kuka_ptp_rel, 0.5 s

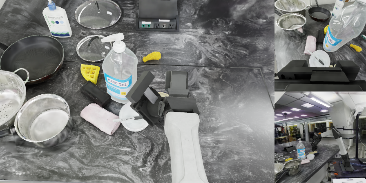R joints -32 110 92 -41 -36 -53, 426 -182 117, 67 28 -69, 48 -87 11, 31. Camera 152 1 757, 47 -26 -84, -47 -88 1

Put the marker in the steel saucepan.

PTP_REL {A1 -0.39, A2 10.15, A3 14.77, A4 -19.37, A5 -3.60, A6 -27.26}
GRIP(31.0)
